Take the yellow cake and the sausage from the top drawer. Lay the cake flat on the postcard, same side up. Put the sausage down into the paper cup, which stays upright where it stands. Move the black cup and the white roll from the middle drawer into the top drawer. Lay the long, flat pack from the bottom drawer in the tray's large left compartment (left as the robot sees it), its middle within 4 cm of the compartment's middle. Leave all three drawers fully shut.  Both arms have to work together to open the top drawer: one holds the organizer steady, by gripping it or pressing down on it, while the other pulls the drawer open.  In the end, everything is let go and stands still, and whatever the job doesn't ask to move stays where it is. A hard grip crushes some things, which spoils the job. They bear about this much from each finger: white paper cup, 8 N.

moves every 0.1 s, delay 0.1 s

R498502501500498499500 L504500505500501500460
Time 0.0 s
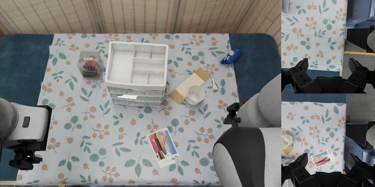C567 R560645275501600496500496400085e560558159 L431644272500600498503498400085e435558156

R496503503501496499500 L507500509500502500460
R491508506502492497500 L517500521500504500460
R487513509503488495500 L526501531500505500460
R487515508503488494500 L527503532499505500460
R487519508503486494500 L530505537498505499466
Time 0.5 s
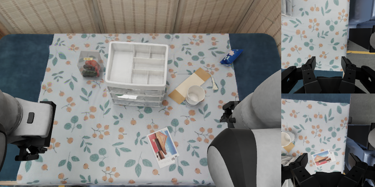C567 R557645276503600499505498400085e560558159 L434642277499600500499500400050e435557159

R487520508503485493500 L532506540498505499475
R486521509503484493500 L535505544498505499484
R489518507502487494500 L529505535498504499493
R489519507502486494500 L530505536498504499500
R488519509502485494500 L531505538498504499500
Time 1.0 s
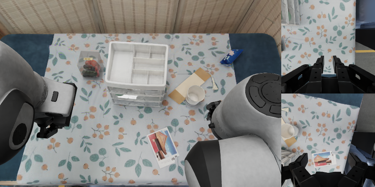C567 R552650279510599504521502402085e560557161 L443642289498600500491500400020e435553172

R486520510503484493500 L534504542498505498500
R489518507502487494500 L528505535498504498500
R488519507502487494500 L530506536498504498500
R488519508503486494500 L531506538498504499500
R486520510503484493500 L534505542498505499500
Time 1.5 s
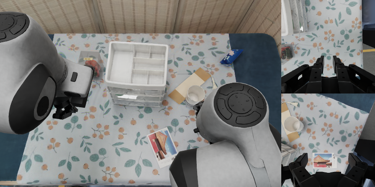C567 R547654283515598510536504407085e560556164 L452642300499600500485500401020e436550185

R489518507502487495500 L529505535498504499500
R488519507502487495500 L530506537499505499500
R487519508503486494500 L530506539499505499500
R485520509503484493500 L533505542499506499500
R487518506502487495500 L527505535499505500500
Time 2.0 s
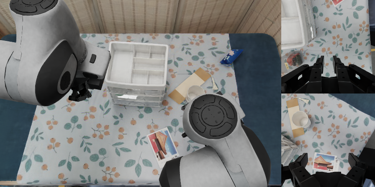C567 R542658286520596518551505414085e559554168 L461642312500600501479500402020e437550197

R487519506502486495500 L528506537499505500500
R487519507502485494500 L528506539498506500500
R485520509503484493500 L530506543499507501500
R488518506502487495500 L524506536498506501500
R486520507502486495500 L524506536498507502500
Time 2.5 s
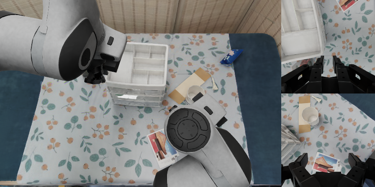C567 R537663289523594525565505424085e557553172 L471642324502600502474502403020e439552210

R485521509503484494500 L525506537498507502500
R486521510503484493500 L524504536498507502500
R483525511503482492500 L523508538498507502500
R480527513504480492500 L520512539498507502500
R476530515505479491500 L515521540498507502500
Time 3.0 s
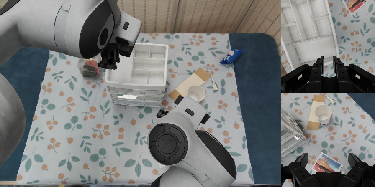C567 R530668293524590537581502442085e554552180 L480643337502600502467503406020e442557224

R474532516505478491500 L510529541498507503500
R472533517504477491500 L506537531498506503500
R471532519504477492500 L504541521498504502500
R469530521504477493500 L503543513499503502500
R468530522503477493500 L502544509500503501500
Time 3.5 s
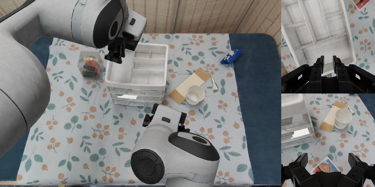C567 R522676298524583551594493466085e548551191 L481653345501600500463500407020e444562234

R469529521503479495500 L501539506
R470528521502482495500 L500535503
R479531525501488497500 L499529501
R486533528501492498500 L498523500
R491533529500495500500 L498519500
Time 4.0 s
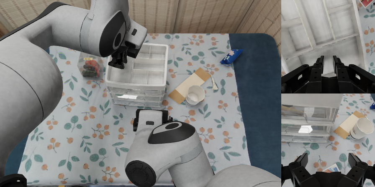C567 R513684303517578560598486490085e549552208 L482664347502600499462500407020e444565239

R494528523 L498514500
R496525520 L498513500
R497521518 L498513501
R498519516 L498513501
R499517514 L498513501
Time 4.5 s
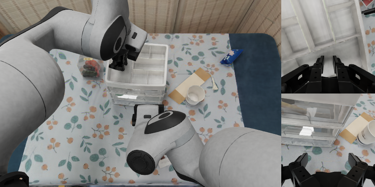C567 R512692310515578561599485494085e553555223 L482667346502600499462500407020e444565239

R500516512 L498513501
R500515511 L498514501
R500514511 L498515500
R500512509 L498515500
R499510507 L498517500
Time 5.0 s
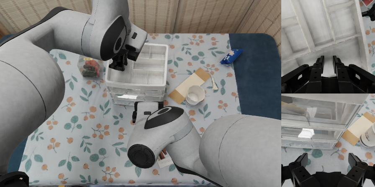C567 R512695314515578561599485494085e554558229 L482667346502600500462500407020e444565239

R499508504 L498519500
R499506503 L498519500
R500505503 L498518500
R500505503 L498518500
R500505502 L498518500
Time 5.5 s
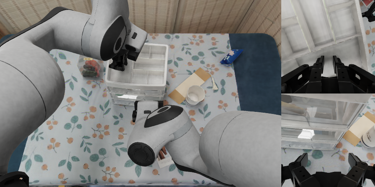C567 R512696315515578561599486494085e555559231 L482667346502600500462500407020e444565239

R500504501 L498519500
R499503501 L498518500
R499501500 L498519500
R500499500 L498518500
L498518500
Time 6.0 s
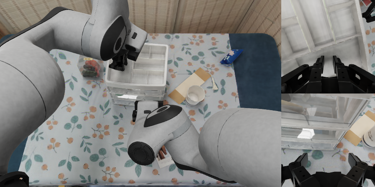C567 R512698315515578560599486493085e555559232 L482667346502600500462500407020e444565239

L498519500
L498518500
L498518500
L498519500
L498518500
L498519500
L498519500
L498518500
L498518500
L498518500
L498518500
L498519500
L498519500
L498518500
L498518500
R500501498 L498518500
R500502501 L498520500
R500502504 L498521500
R500503509 L498524500
R499504513 L498526500
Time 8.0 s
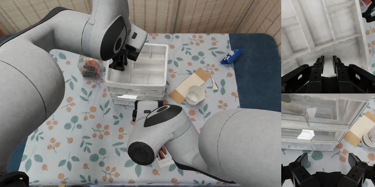C567 R512697315515578561599486493085e555559232 L482667346502600500462500407020e444565239

R498505516 L498528500
R496506518 L498528500
R496508518 L498529500
R496510517 L498530500
R496510515 L498530500
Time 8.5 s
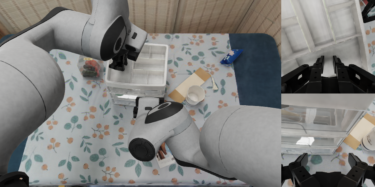C567 R512697319515577561599487492085e555560233 L482667346502600500462500407020e444565239

R496510514 L498530500
R496510514 L498530500
R496509513 L498530500
R497508511 L498530500
R497508509 L498530500
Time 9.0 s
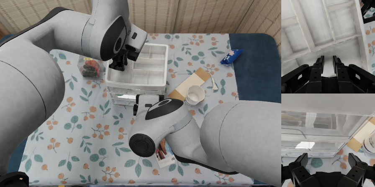C567 R512697321515578561599487492085e556561235 L482667346502600500462500407020e444565239

R497507508 L498530500
R497507508 L498530500
R497507508 L498530500
R497507507 L498530500
R497506505 L498530500
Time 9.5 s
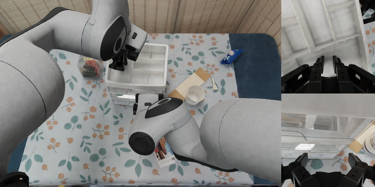C567 R512698322515578561599486493085e556562237 L482667346502600500462500407020e444565239

R498504503 L498530500
L498530500
L498530500
R501497499 L498530500
R501497499 L498530500
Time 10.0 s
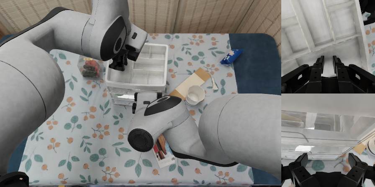C567 R511700323515578560599486494085e557563239 L482667346502600500462500407020e444565239

R501497499 L498530500
R501497499 L498530500
R501497499 L498530500
R501497499 L498530500
R501497499 L498530500
R501497498 L498530500
R501498498 L498530500
R501498498 L498530500
R501500497 L498530500
R500500497 L498530500
R500501497 L498530500
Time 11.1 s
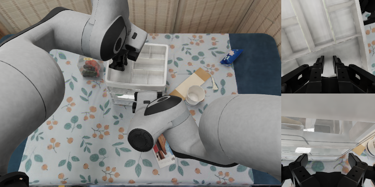C567 R511699324515578561599486494085e557563239 L482667346502600500462500407020e444565239

R500500498 L498530500
L498530500
R500500499500501500468 L498530500
R499500500500501500468 L498530500
R500500500500501500471 L498530500
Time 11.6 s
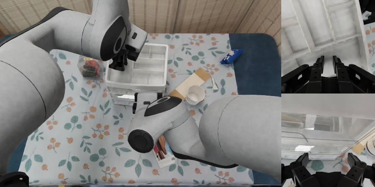C567 R512699323515578561599486494077e557563238 L482667346502600500462500407020e444565239

R500500500500501500480 L498530500
R501501500500501500486 L498530500
R501501500500501500486 L498530500
R501501500500501500487 L498530500
L498530500
L498530500
L498530500
L498530500
L498530500
L498530500
L498530500
L498530500
L498530500
L498530500
L498530499
L497530499
L497530499
R501501497 L497530499
R500501494 L497530499
R499500486 L497530499
R498500477 L497530499
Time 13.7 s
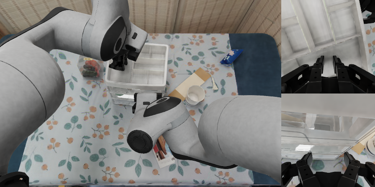C567 R511699323515578561599486493066e556562238 L482667347502600500462501408020e444565239

R496500465 L497530499
R495500455 L497530499
R494500448 L497530499
R494500445 L497530499
R496500457 L497530499
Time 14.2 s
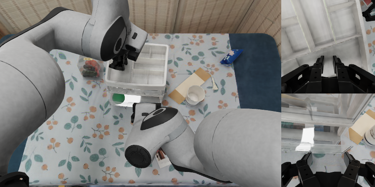C567 R510699312516578561599486493066e554560233 L482667347502600500462501408020e444565239

R496499460 L497530498
R497499465 L497530498
R497499467 L497530498
R498499474 L497530498
R499499477 L497530498
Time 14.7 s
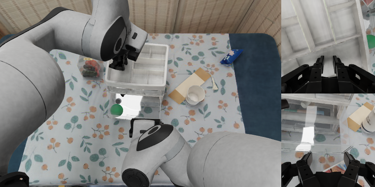C567 R509699300516578561599486492066e551556225 L482667347502600501462501408020e444565239

R499499480 L497530498
R499499481 L497530498
R499499482 L497530498
R500499483 L497530498
R500499487 L497530498
